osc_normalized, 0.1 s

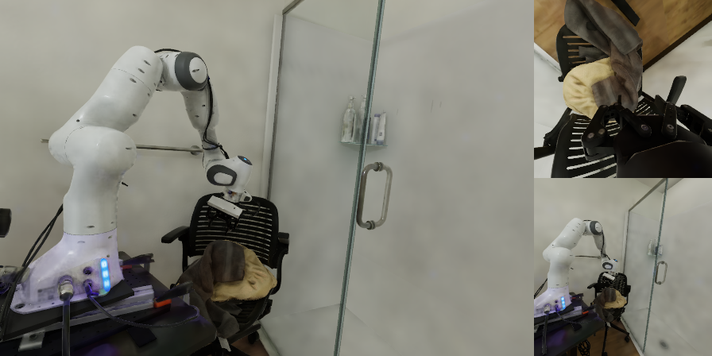R 522 175 130, -5 37 -93, -54 77 34, 75. Camera -196 -744 518, 73 67 -12, 68 -73 7

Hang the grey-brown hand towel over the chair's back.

[0.007, 0.031, -0.088, 0.004, 0.001, 0.024, -0.71]
